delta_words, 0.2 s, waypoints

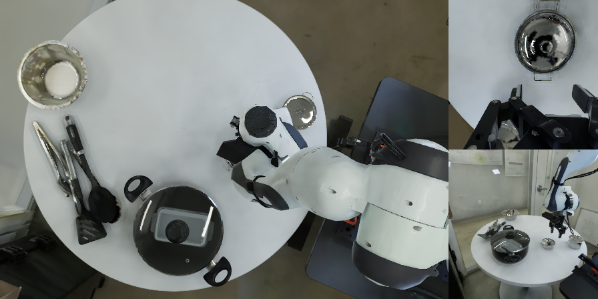R 71 1312 105, 0 100 0, -87 1 49, 74. Camera 1393, -1 100 5, 100 1 0

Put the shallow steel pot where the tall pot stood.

R right 2 down 6 tipaway 0
